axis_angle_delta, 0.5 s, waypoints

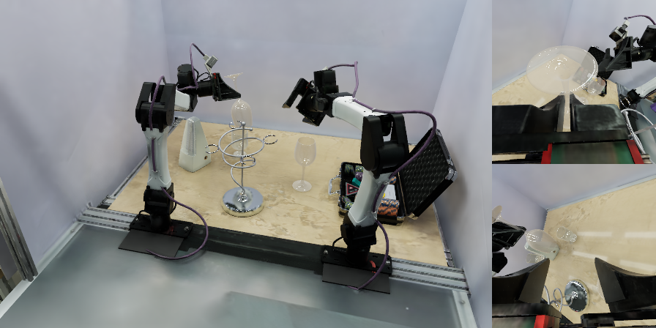R 377 -62 285, 78 48 -39, 18 -78 -59, 88. L 443 164 299, 42 -91 7, -85 -37 37, 10. Camera -829 -173 859, 81 19 -55, 23 -97 0

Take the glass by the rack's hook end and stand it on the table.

right position: 2.9 2.2 2.7; rotation: 0.93 -0.13 -0.34 23.3; gripper: 8.8
left position: 6.1 0.0 3.3; rotation: -0.48 0.82 0.32 22.8; gripper: 0.0
